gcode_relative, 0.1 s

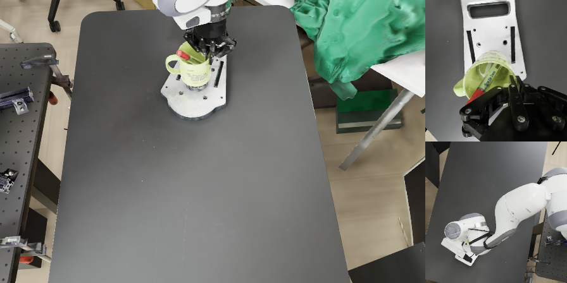R 612 168 140, -1 0 -100, 94 -35 -1, 6. Camera 577 -449 910, 3 44 -90, 100 -6 1

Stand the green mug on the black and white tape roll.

G91 G1 X0.1 Y-0.1 Z-2.5 A0.0 B0.0 C0.0 S0.1
